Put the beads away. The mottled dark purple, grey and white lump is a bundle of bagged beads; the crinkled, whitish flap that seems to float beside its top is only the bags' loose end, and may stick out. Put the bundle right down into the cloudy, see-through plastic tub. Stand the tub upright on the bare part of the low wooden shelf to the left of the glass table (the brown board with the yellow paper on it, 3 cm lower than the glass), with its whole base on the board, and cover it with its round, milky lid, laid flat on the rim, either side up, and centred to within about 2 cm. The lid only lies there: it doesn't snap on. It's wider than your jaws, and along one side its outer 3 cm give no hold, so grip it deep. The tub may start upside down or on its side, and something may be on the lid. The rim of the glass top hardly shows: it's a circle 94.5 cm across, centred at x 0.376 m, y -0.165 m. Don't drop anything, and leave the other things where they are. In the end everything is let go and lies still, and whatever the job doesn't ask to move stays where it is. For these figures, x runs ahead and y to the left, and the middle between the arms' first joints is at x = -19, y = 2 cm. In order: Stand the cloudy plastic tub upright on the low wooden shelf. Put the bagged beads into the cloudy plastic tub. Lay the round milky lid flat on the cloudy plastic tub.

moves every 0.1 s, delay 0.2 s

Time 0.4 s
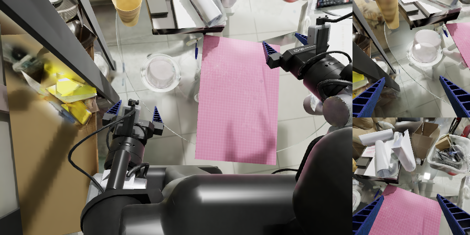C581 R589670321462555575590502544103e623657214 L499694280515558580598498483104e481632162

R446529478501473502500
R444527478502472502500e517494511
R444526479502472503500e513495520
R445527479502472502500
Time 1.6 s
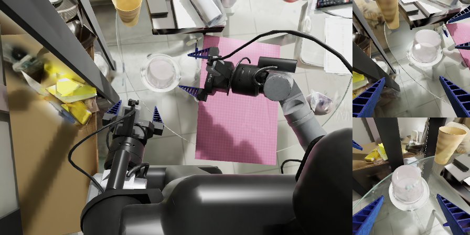C581 R532699307414546524527500596103e625654233 L499694280515558580598498483104e481632162

hold
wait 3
R495501500
R490503500
R482506500e497497513
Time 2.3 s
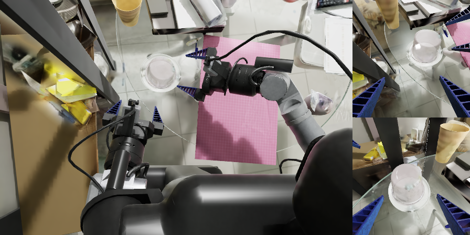C581 R531700307414545524527500596103e624654235 L499694280515558580598498483104e481632162

R477509500e495496517
R476513501
R476514504
R479512505
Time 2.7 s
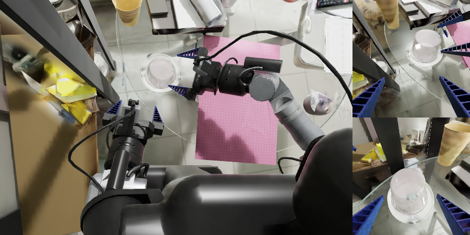C581 R523703308414545524527500596103e621653239 L499694280515558580598498483104e481632162

R482511504e491493519
R488507503e499492519
R495506502
R499504501
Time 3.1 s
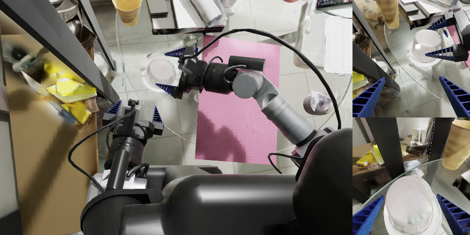C581 R515707310414545524527500596103e616652244 L499694280515558580598498483104e481632162

hold
hold
hold
hold
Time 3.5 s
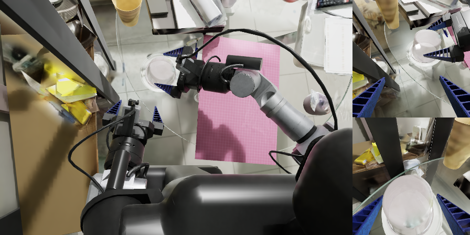C581 R515708310414545524527500596103e616651245 L499694280515558580598498483104e481632162

R499500499500500500460
R499500500500500500460
R500500500500499500460
R500500500500500500460
R501500500500500500460
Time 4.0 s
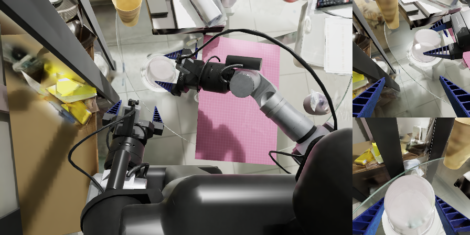C581 R514708310414545524526500596087e615651245 L499694280515558580598498483104e481632162

R500499500500500500460
hold
hold
hold
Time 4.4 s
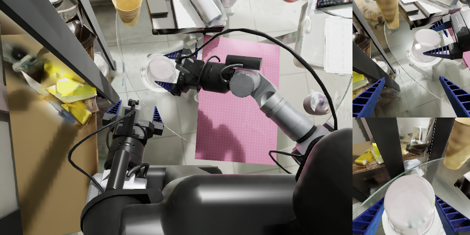C581 R514708310414545524527500596087e616651246 L499694280515558580598498483104e481632162

hold
R501488500
R501476500499500501490
R508467498490503506490
R516464498482507510490e525493501
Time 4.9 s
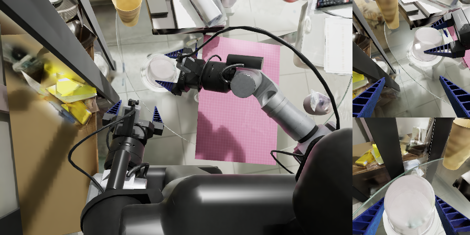C581 R515703310414545524527501596087e619651246 L499694280515558580598498483104e481632162

R523468500478509512490e526495497 L505498501502502499500
R522471498477509512490 L511496501504504498500
R522477498476510513490 L520493501508508497488e476493502
R521482498476510513490 L526491501511511496488e469493505
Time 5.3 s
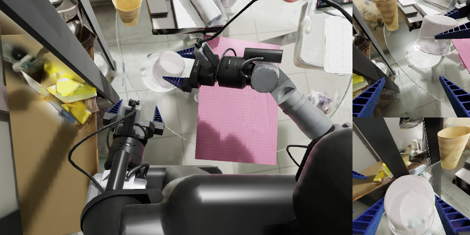C581 R522690308409537521535536587087e626649244 L501693280518555582598497480104e477631162

R521489498475510513490 L529492500511513495484
R520492499475509513490 L529491501511512495490
R520496500475510512490 L529491502512512495486
R521496500475510512490 L529491502512512495491
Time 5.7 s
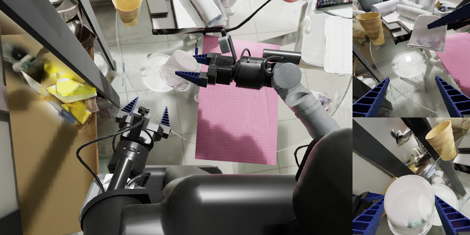C581 R530683306406524522533571562087e631650238 L512688281536539585593495464084e467630166

R520496498475510513490 L529491501511513495487
R520497499475510512490e500506479 L529490501511513495491
R520497499475510512490e500506479 L529490502512512495486
R519494500475510513490 L529491502512512495490
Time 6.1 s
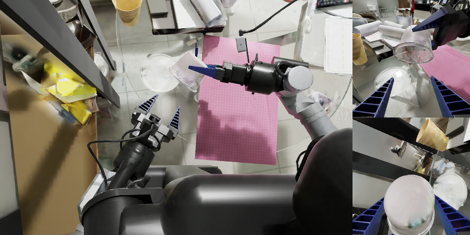C581 R538681306405515529524593527087e633651231 L524683281553520582584495447067e458633175

R519495498475510513490 L529491501512512496486
R519495498476510513490 L529490501512512496491
R518497498478509511490 L526491501510511496489
R516497499481507510490 L522493501509510496493
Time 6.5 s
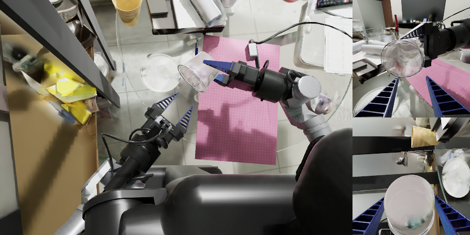C581 R545678305408508538504599489087e634653223 L537678281567501574574500433050e454638186

R511497499487505507490 L515496501506507497494
R506499500492503504490 L509499501503504499500
R503499500497502502490 L504499500
hold
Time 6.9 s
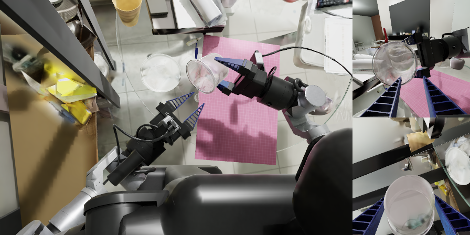C581 R550677304410506544491595469087e635653218 L543676282575492566567503425041e453642194

hold
hold
hold
L505499503
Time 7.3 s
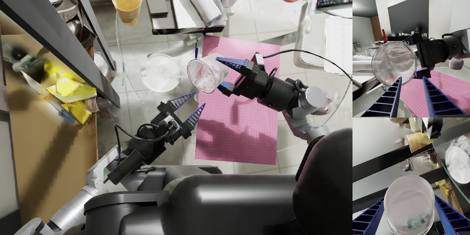C581 R550677304411506545490595469087e635653217 L543676282575492566566503425041e454643195

L509499507
L517498513
L523497518
L522496518
L519497515
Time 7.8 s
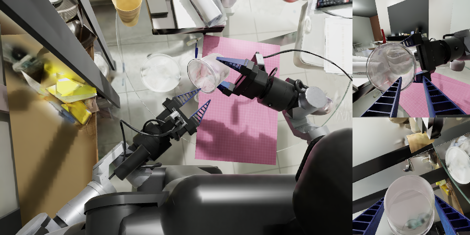C581 R550677304411505545490595469087e635653217 L550675286575492566566503425041e456646197

L513499510
L508499507
L504501503501500501460
L502500501501500500460
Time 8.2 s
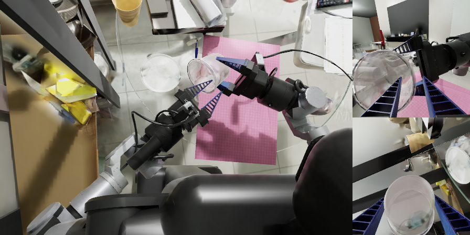C581 R550677304411505545490595469087e635653217 L556674291575491566566503425041e460649201

L500501500500500500474
L500500501500500500494
L500500501500500500495
L500500501500499500495
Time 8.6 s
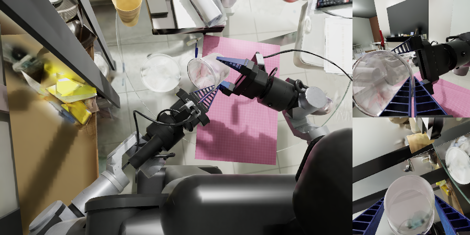C581 R550677304411505545490595469087e635653217 L556674291575491566566504425006e461650201

hold
hold
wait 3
R500500500500499500517
R500500500500499500517
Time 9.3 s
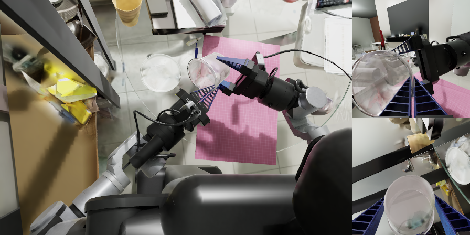C581 R550677304411505545490595469087e635653217 L556674291575491566566504425006e461650201

R499500500500500500514
hold
hold
hold
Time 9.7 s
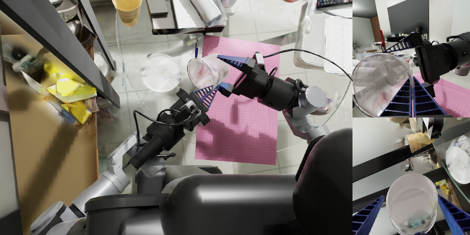C581 R550677304411505544490595469102e636652217 L556674291574491566567504425005e461649200

hold
R511500495 L490497492
R522499490 L480494486
R543500486502498494500 L460500482493496504496
R557500482504496489500 L445504480486491506496
R565501484507493481500 L437510481481487508496
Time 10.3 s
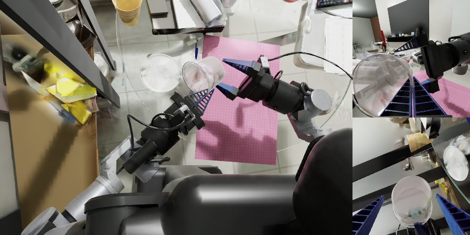C581 R559677300410508543494595469102e641648214 L547674287573495568568502427005e456643194

R564502485509490477500 L436513485478485510496
R564501487510489475500e534465498 L435514486478484511496
R564503486509490475500e528466495 L435514486478484510496
R564502487509490476500 L436515485478485510496
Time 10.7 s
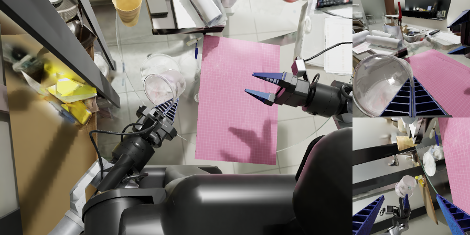C581 R586679292411533533528594481102e657635211 L520680281556528578582494444005e450627178

R565503487509490475500 L436514485479485511496
R565503487509490475500 L437515482479485511496
R564502486509489475500 L440516479479485510496
R565502486509489475500 L443518473479485510496
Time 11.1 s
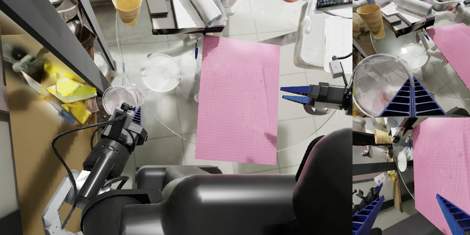C581 R616680284427563525565576501102e667619207 L490688274527564572595494469005e450614168

R565502486509489475500e506477484 L446519470480486510496
R564503486509490475500e503483481 L450521464480486510496
R563502488509490476500 L451522460480487510496
R555511492509490475500 L453525459481487509496
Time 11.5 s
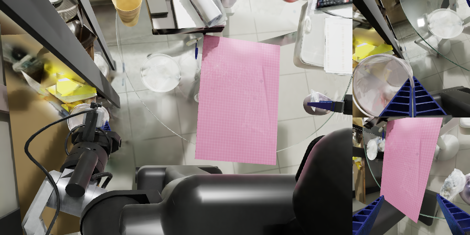C581 R640682278447581524585550519102e671609203 L470696262505583555599501489005e450611167

R546520498509490476500 L454527459482487509496
R528529503507490479500 L468534474490492506496
R515535508507492482500 L480541488496498502496
R503528507505494488500e496515501 L492532494
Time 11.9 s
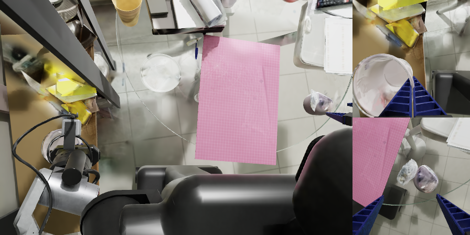C581 R660690277476593528593513535102e670606198 L452707248487593535599513503005e450613168

R499518505502496494500e496515502 L496519498
R498507504501498498500 L500508501
R499502501 L499503501
hold
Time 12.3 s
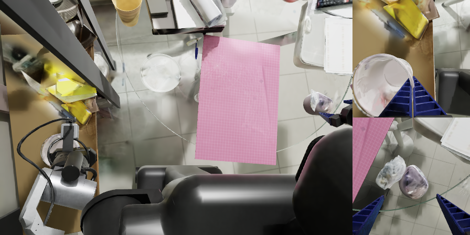C581 R662698279485594531591500542102e670609198 L450717246487593533599513503005e451617169

hold
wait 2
R501502502500496500500 L500501499500499500522
R502505503500491500500 L500501499500499500522
R504508506500484500500 L501489496500500500516
